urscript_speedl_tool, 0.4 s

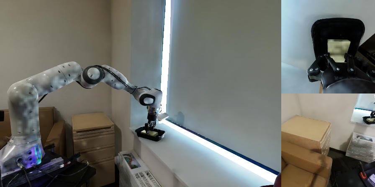R 74 448 1080, -14 99 7, -56 -2 -83, 60. Camera 519, 0 13 99, 100 -2 0

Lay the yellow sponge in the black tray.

speedl(in_tool([0.002, -0.001, 0.010, -0.01, 0.01, 0.00]), a=5)
rq_move(200)
